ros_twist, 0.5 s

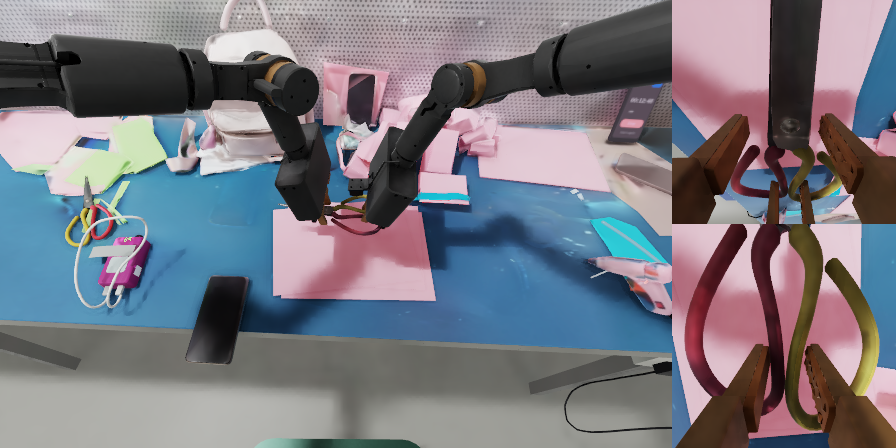R 604 -53 97, 3 29 -96, 99 -11 0, 19. L 609 28 95, -3 -25 -97, 99 -12 0, 39. Base. Head 0 57. Camera 237 1 587, 57 1 -82, 1 -100 0

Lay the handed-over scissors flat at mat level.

right_twist: {linear: {x: 0.001, y: 0.000, z: 0.001}, angular: {x: 0.00, y: -0.01, z: 0.02}}
right_gripper: {position: 0.000}
left_twist: {linear: {x: 0.004, y: 0.000, z: 0.000}, angular: {x: 0.00, y: -0.01, z: 0.00}}
left_gripper: {position: 0.000}
cmd_vel: {linear: {x: 0.000, y: 0.000}, angular: {z: 0.000}}
head: {pan: 0.00, tilt: 0.00}
